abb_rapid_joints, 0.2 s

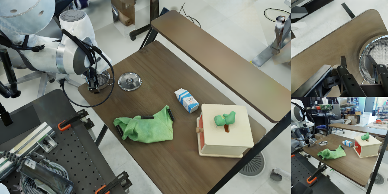R joints 17 35 9 -131 -24 164 72, 443 252 41, 0 0 -100, 40 91 0, 38. Camera 324 -296 791, 29 45 -84, 84 -54 0
MoveAbsJ [16.9,34.6,8.9,-130.7,-24.4,164.4,72.4], vmax, fine, tool0;
g_MoveTo 38.1;

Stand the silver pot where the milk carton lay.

MoveAbsJ [17.6,38.2,8.2,-127.6,-24.6,164.9,72.5], vmax, fine, tool0;
